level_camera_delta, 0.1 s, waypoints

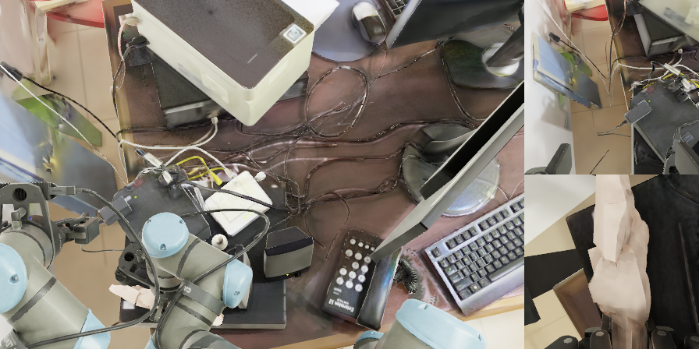R -186 1341 182, -10 97 -24, 32 25 91, 26. L -329 1017 277, -5 87 49, 100 3 4, 87. Camera 1462, 0 94 33, 100 0 0

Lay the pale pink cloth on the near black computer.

R500500500500500500479
